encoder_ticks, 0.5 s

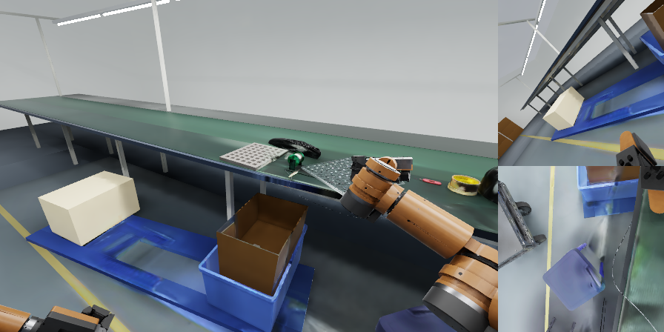R joints 166 -85 58 44 -32 -86 -123, 828 -440 12, -10 10 -99, -33 93 13, 30, tips -95 -79 144, -91 -107 145, -67 -124 144, -36 -90 44, -19 -109 34. L joints -75 -78 -150 90 -75 -113 2, 570 502 -290, 88 28 -38, 27 -96 -7, 151, tips -94 46 167, -183 207 115, -159 232 111, -37 90 42, -18 109 35. Torso joints 202. Base. Camera 82 1 444, 92 1 -40, 1 -100 -1
3932,1076,2713,2552,1686,1072,648,30,-95,-79,144,-91,-107,145,-67,-124,144,-36,-90,44,-19,-109,34,1197,1159,343,3074,1193,759,2073,151,-94,46,167,-183,207,115,-159,232,111,-37,90,42,-18,109,35,202,0,0,2048

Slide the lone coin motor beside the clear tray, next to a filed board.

3932,1071,2706,2535,1687,1078,662,29,-94,-79,144,-91,-107,145,-66,-123,144,-36,-90,44,-19,-109,34,1199,1157,348,3063,1198,768,2085,151,-94,46,167,-183,207,115,-159,231,111,-37,91,42,-18,109,35,208,0,0,2048
